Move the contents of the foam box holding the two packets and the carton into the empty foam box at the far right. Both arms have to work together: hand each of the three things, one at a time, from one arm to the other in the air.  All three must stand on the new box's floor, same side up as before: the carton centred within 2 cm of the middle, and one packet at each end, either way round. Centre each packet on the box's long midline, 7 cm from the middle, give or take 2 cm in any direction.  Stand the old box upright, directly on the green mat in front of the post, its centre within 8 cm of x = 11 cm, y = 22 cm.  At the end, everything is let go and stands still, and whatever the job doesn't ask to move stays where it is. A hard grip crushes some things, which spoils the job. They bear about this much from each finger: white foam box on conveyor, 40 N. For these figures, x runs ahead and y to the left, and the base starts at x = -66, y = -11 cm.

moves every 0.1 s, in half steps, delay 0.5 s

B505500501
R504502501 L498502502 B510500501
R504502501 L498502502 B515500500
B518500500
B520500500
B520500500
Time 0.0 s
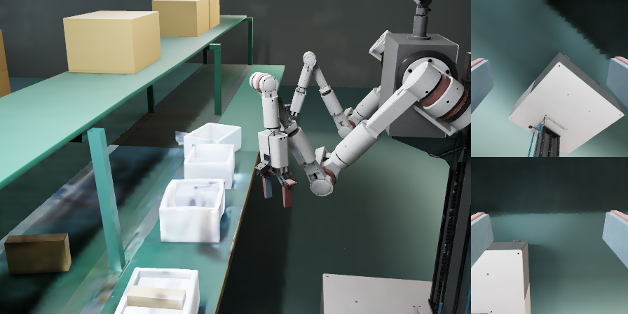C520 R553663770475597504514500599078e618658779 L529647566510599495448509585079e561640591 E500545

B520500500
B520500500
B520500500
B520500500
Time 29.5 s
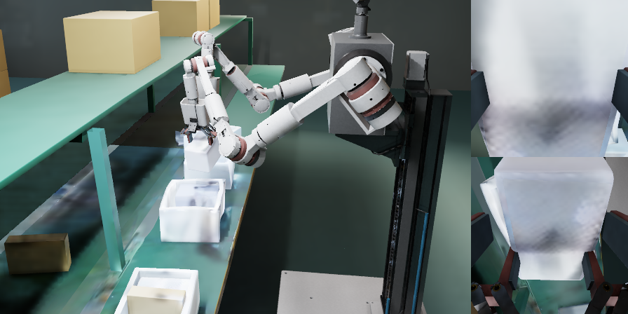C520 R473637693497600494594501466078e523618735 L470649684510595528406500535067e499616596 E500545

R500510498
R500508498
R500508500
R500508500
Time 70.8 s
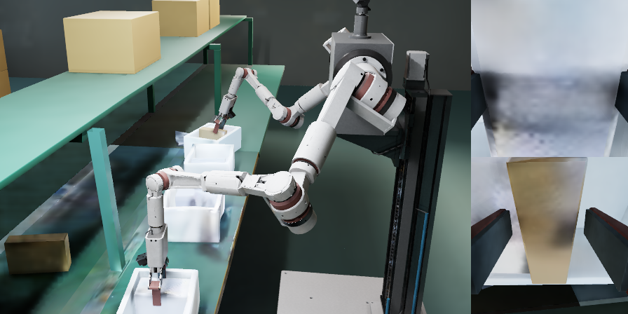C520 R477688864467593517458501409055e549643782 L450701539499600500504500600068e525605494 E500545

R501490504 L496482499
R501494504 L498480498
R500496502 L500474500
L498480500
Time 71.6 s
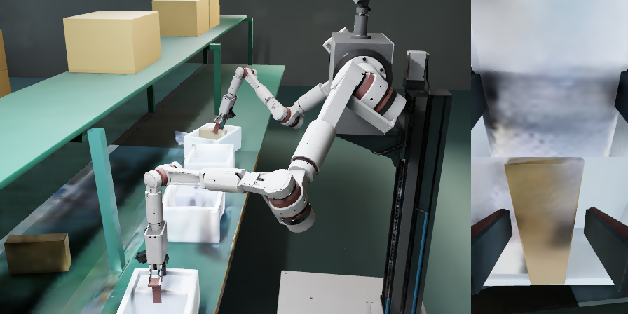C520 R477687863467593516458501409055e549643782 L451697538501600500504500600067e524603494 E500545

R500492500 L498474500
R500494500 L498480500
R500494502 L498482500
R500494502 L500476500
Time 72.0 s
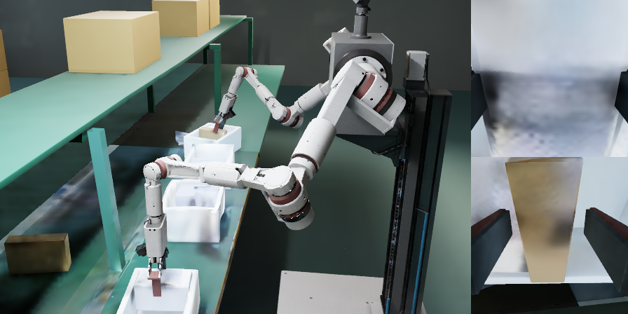C520 R477687864467593516458501409055e549643783 L451693538501600500504500600067e524601493 E500545

R500494500 L498480500
R500494500500500500523 L498480498
R500492502500500500523 L500474498
R500494500500500500516 L498482500
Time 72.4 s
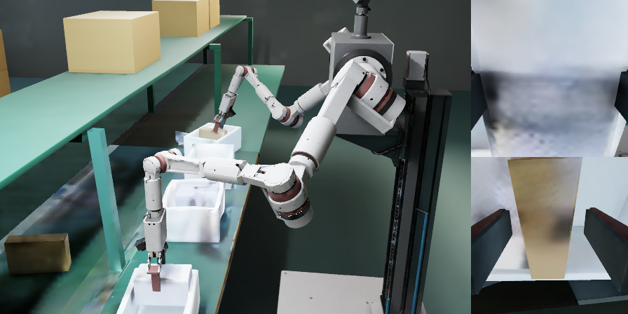C520 R477685864467593516458501409055e549642783 L451688538501600500504500600067e524599492 E500545

R500494500 L498482500
R500494500 L500474500
R498496500 L498480500
R500494500 L498480500
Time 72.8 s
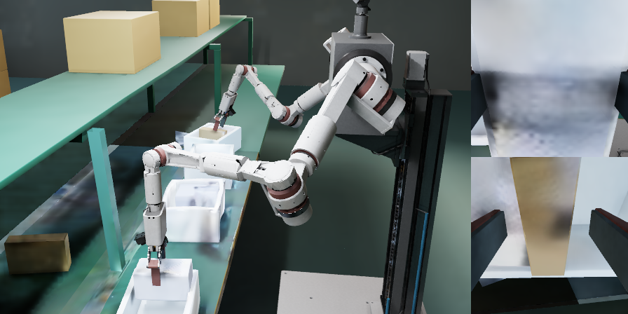C520 R477684864467593516458501409074e548642783 L451684538501600500504500600067e524598492 E500545

R500492500 L498474500
R500494502 L498482500
R500496502 L498484500
R500494500 L500478500
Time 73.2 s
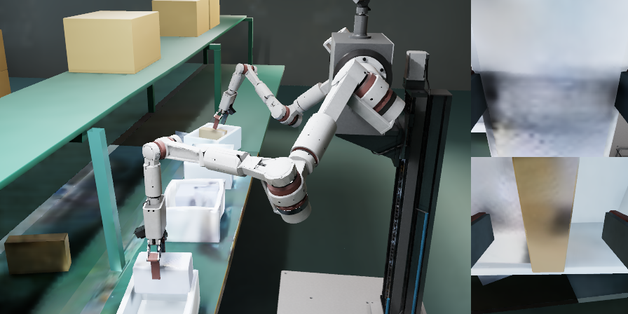C520 R477683864467593516458501409077e548641783 L451680538501600500504500600067e524596491 E500545

R500494500 L498480500
R500494500 L498482500
R500494500 L500482500
R498496500 L498482500
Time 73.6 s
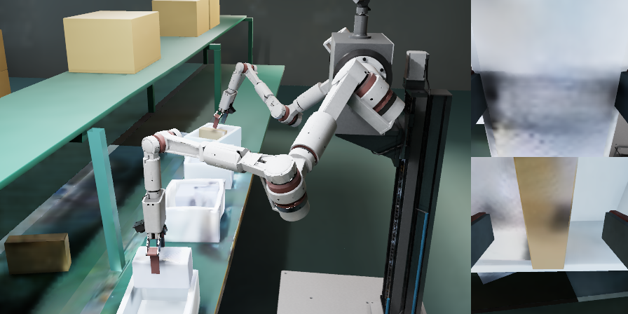C520 R477682864467593516458501409077e548641784 L451676538501600500504500600067e523594491 E500545

R500496502 L498486500
R500496502 L498488500
R500496500 L500488498
L500488500
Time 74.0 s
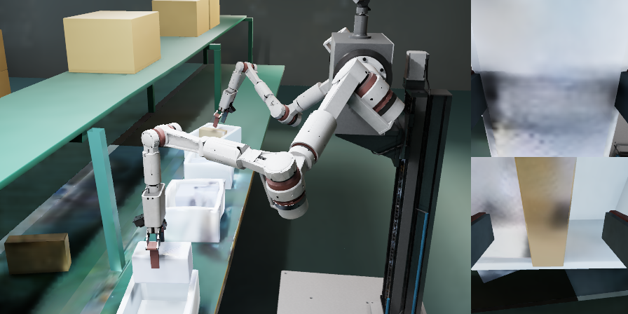C520 R477681864467593516458501409077e547641784 L451672538501600500504500600067e523593491 E500545

R500496500 L498488500
L498490500
R500498500 L500492500
R500498500 L500494500
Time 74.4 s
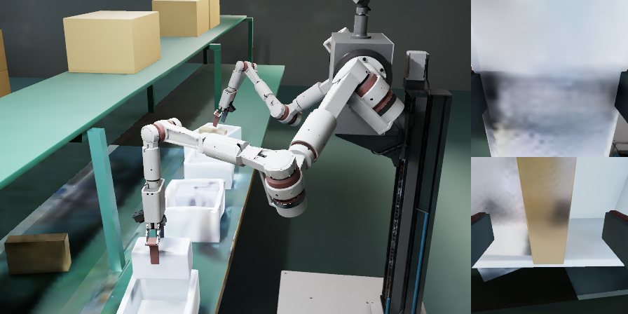C520 R477680864467593516458501409077e547641784 L451670538501600500504500600067e523592491 E500545

L498494500
R500498502 L498492500
L500492500
L500494500
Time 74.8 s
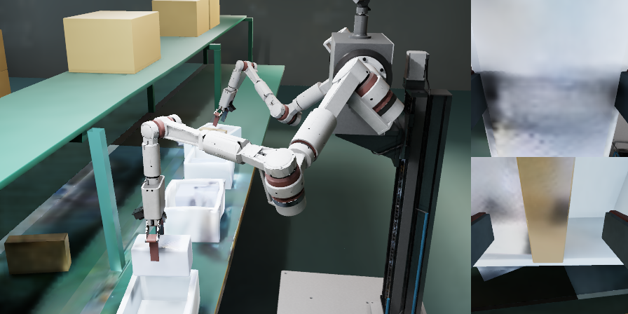C520 R477680864467593516458501409077e547640784 L451668538501600500503500600067e523591490 E500545

R500498500 L498496500
L498494500
R500498500 L500494500
L500494500
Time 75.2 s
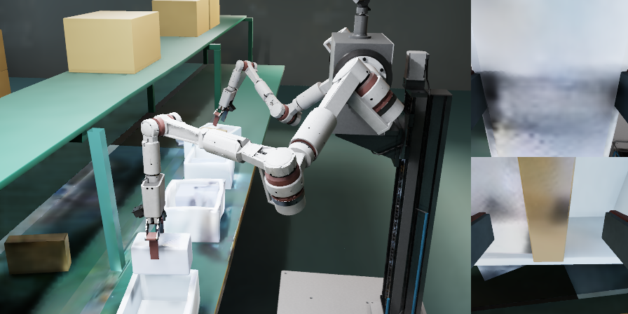C520 R477679864467593516458501409077e547640784 L451666538501600500503500600067e523590490 E500545

R500498500 L500494500
L498494500
R500498500 L498494500
R500498500 L500494500
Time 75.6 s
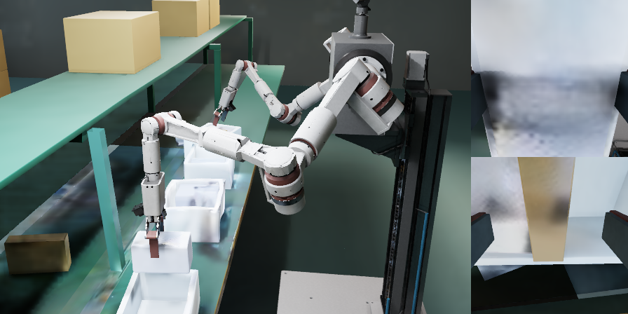C520 R477679864467593516458501409077e547640784 L451666538501600500503500600067e523590490 E500545

L500496500
hold
hold
hold
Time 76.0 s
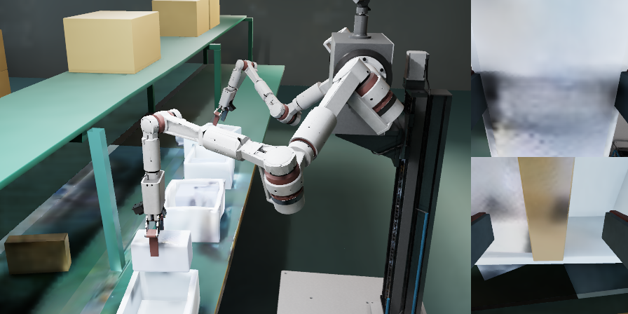C520 R477679864467593516458501409077e547640784 L451664538501600500503500600067e523590490 E500545

hold
L498500502e498502502
L496504515500496500490e493508507
L492508531502490500490e486516516
L489510550504488499490e477524525
L485512567506484499490e470532534
L483514581506480499490e466536543
L483516597506478499490e461542554
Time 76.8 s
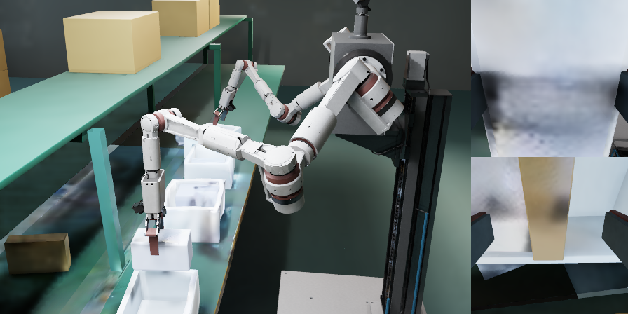C520 R477679864467593516458501409077e547640784 L451664539501600499501501600067e522591492 E500545

L485516609508476497490e458546562
L488512619510474497490e459546570
L492508630510472497490e458546580
L495506638509470495490e458544591
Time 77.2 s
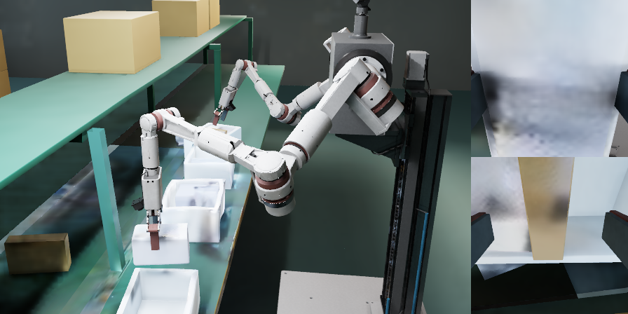C520 R477679864467593516458501409077e547640784 L447667555501600503486497599067e515598500 E500545

L500502645509470493490e459540598
L505496653509470493490e462538606
L511490656509468493490e467534612
L520484659507468491490e471528615
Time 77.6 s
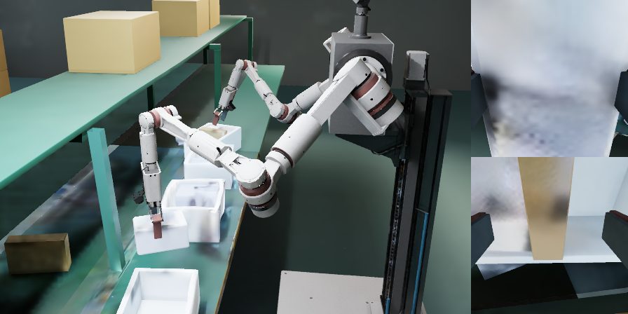C520 R477679864467593516458501409077e546640784 L445670576501600509467492594067e508606513 E500545

L526478658507470491490e476522618
L531474651507470491490e483518615
L536470646507472489490e489514614
L541466642507474489490e495508612
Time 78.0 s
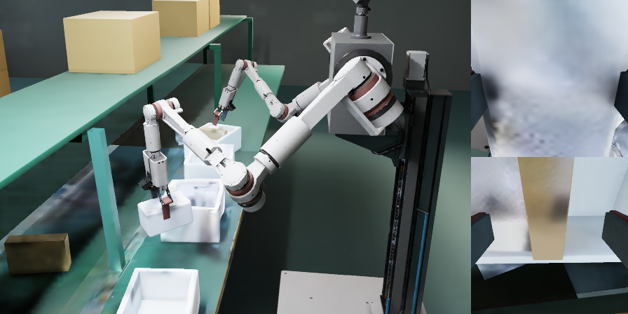C520 R477679864467593516458501409077e546640784 L445669608504599516443489581067e500614535 E500545

L544464633505474491490e500502605
L547462625505476491490e504500600
L547462611505478491490e508496592
L545464597503480492490e509494582
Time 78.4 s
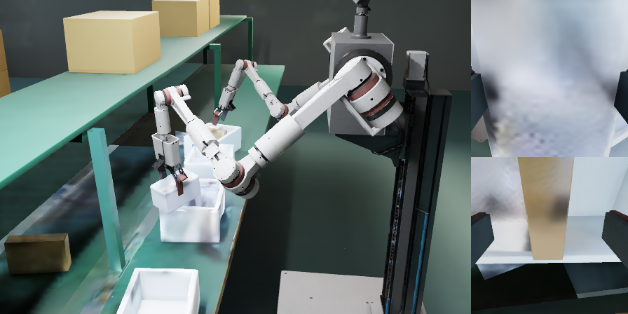C520 R477679864467593516458501409077e546640784 L451664639506598521424491564067e496618558 E500545

L542466585503482492490e510490573
L538470572501486494490e510492561
L532474554501488496490e509492549
L524480539501492496490e507494533
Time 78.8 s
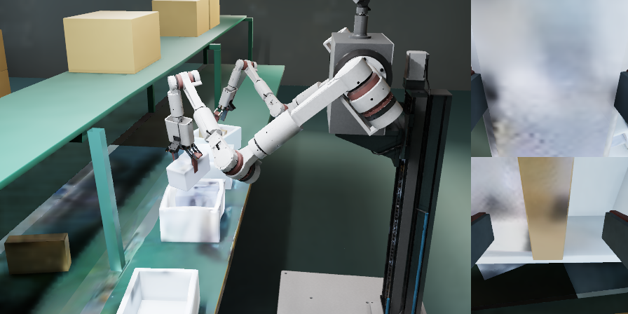C520 R477679864467593516458501409077e546640784 L461657665508596526412495547067e496618579 E500545

L513490522e505496520
L505496509e503498508
hold
hold
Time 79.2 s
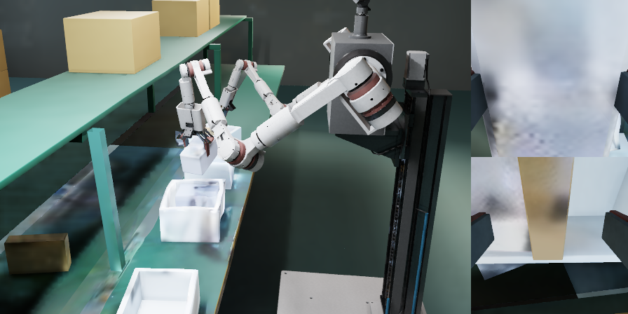C520 R477679864467593516458501409077e546640784 L469650681510596528406500535067e498617593 E500545

hold
hold
R488496485498496500500e495498497
R456484447496486503500e488496485
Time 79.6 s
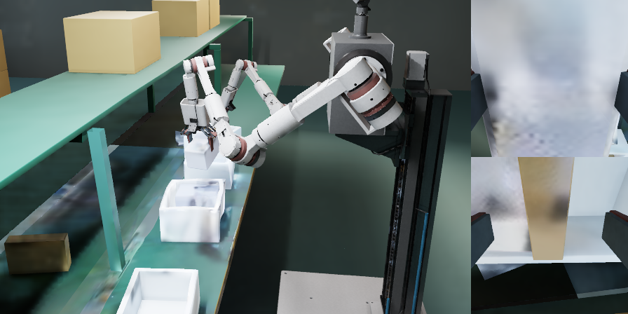C520 R477678863467593516458501409077e546640783 L470649683510595528406500534067e499616596 E500545

R421468394497474505500e478492471
R395454341494462503500e468488456
R380438292492452503500e458480447
R382422252495442505500e453476436
R402414221496434503500e453472428
R431408201498430498500e451464424
R467406198504426497500e452458420
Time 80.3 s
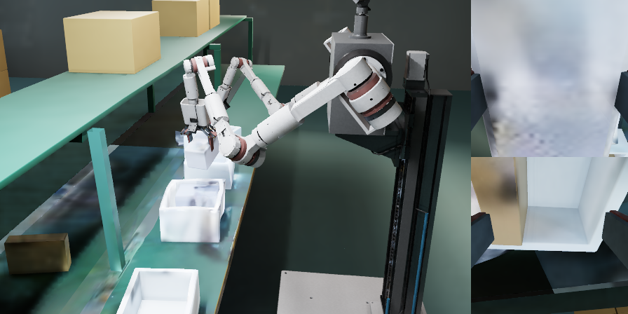C520 R460670838463593505479497402077e541637777 L470649684510595528406500535067e499616596 E500545

R507412208509424495500e460458419
R538420228513426494500e463454422
R565432259517430494500e469456424
R582446298521436491500e476456429
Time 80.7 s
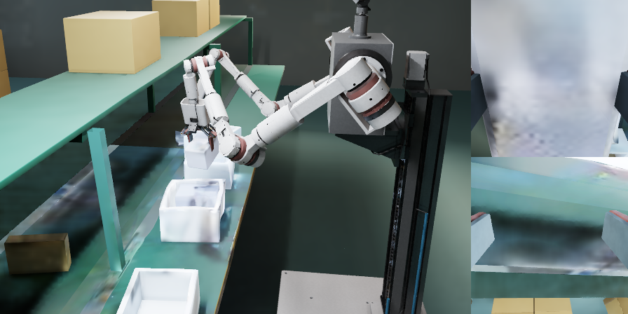C520 R443654785465592485522493403077e533632765 L470649684511595528406500535067e499616596 E500545

R590460338523444491500e481460436
R586470377523452493500e486466445
R572480413521462493500e490472455
R554486442516472496500e494478469
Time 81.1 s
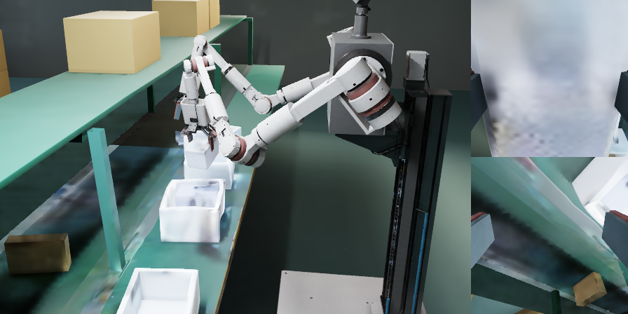C520 R451638726482596478570497429077e525623749 L470649684511595528406500535067e499616596 E500545

R532492467510484499500e497488482
R510498488504494499500e499496492
R502500498
hold
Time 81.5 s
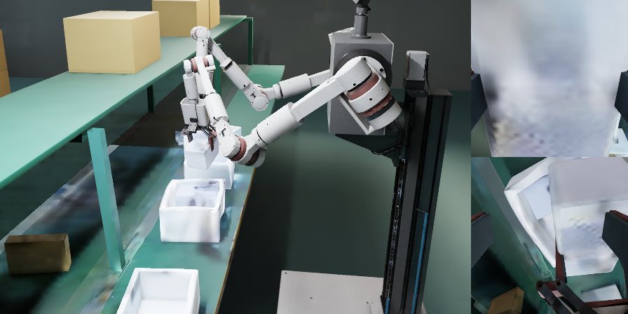C520 R469631698495599490591500459077e522616738 L470649684510595528406500535067e499616596 E500545

hold
hold
R499510496
R499522492
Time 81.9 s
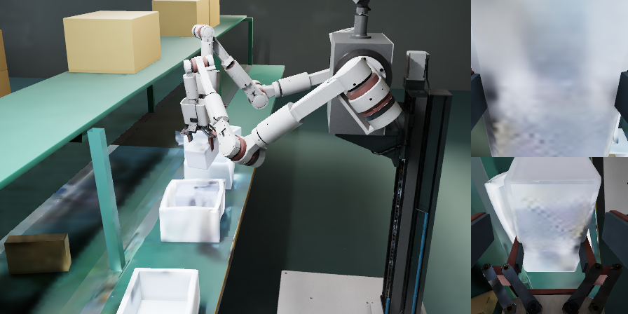C520 R473630694497600494594501466077e522614734 L470649684510595528406500535067e499616596 E500545

R501524490
R501522492
R499520492
R499518492
R499516494
R501514494
R501510496
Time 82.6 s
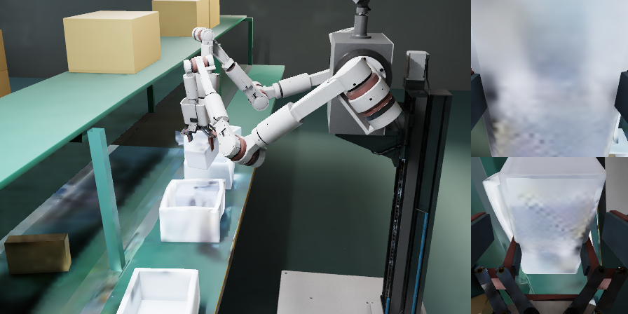C520 R473634692496600494594502466077e522616734 L470649684510595528406500535067e499616596 E500545

R500510498
R498510502
R498510502
R500510500
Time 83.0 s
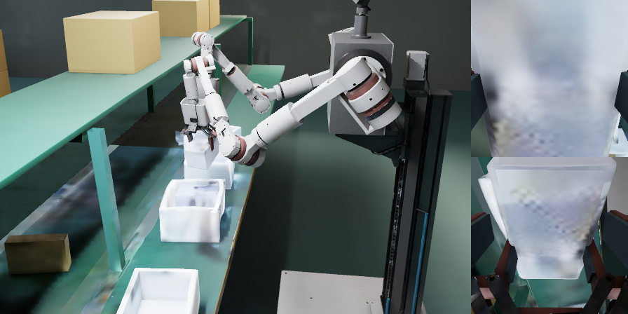C520 R472638690496600494594502466077e524618733 L470649684510595528406500534067e499616596 E500545

R500510500
R500508500
R500506502
R498506502
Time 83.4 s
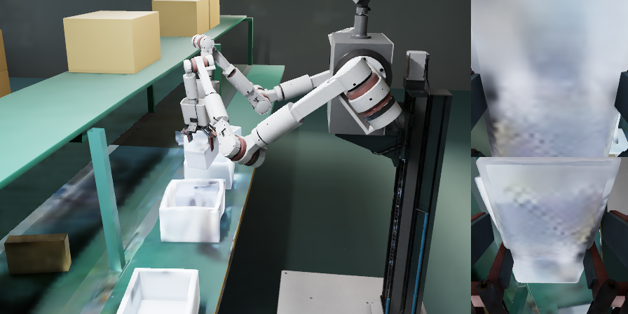C520 R472640690496600494594501466077e524619733 L470649684510595528406500534067e499616596 E500545

R500506500
R500506500
R500506500
R500504500
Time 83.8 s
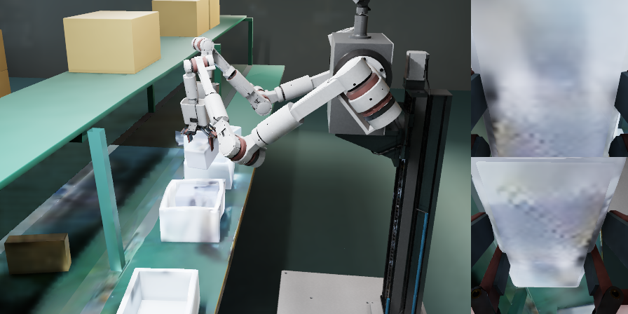C520 R472641689496600494594501466077e525620733 L470649684510595528406500534067e499616596 E500545

R500504500
R500506500
R498506502
hold
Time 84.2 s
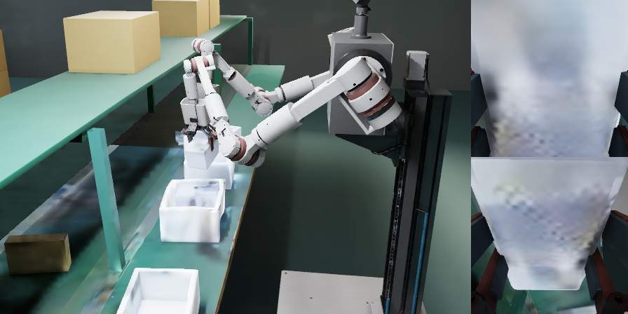C520 R472642689496600494594501467077e525621733 L470649684510595528406500534067e499616596 E500545

R500502500
R500504500
R500506500
R500504500
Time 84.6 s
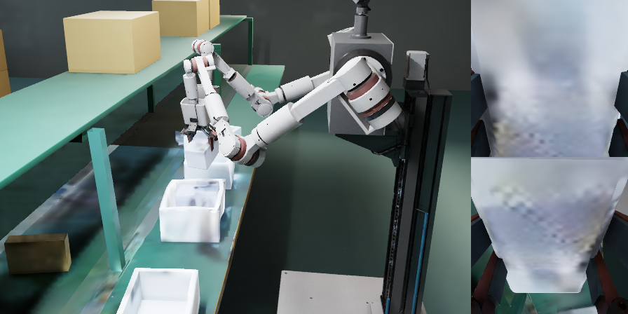C520 R472643689496600494594501467077e526622733 L470649684510595528406500534067e499616596 E500545

R500502500500500500460
R500500500500500500460
R500500500500500500460
R500500500500500500460
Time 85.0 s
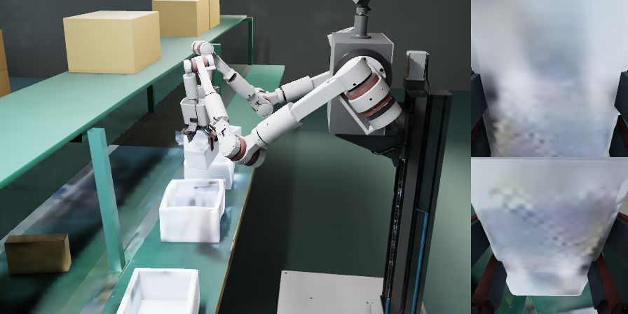C520 R472644689497600494594501467077e526622733 L470649684510595528406500534067e499616596 E500545

R500500500500500500460
R500500500500500500460
hold
hold
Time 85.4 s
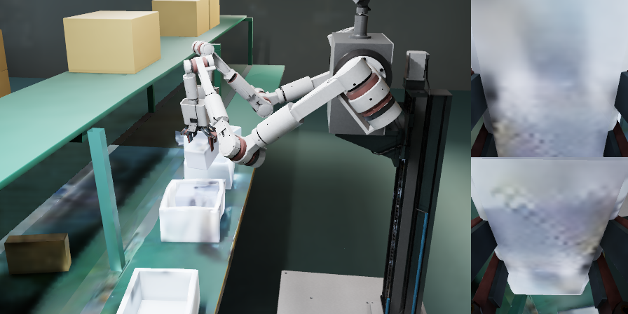C520 R472644689496600493594502466067e526622733 L470650684510596527406500534067e499616596 E500545

hold
hold
L500500500500500500514
L500500500500500500512
L500500500500500500511
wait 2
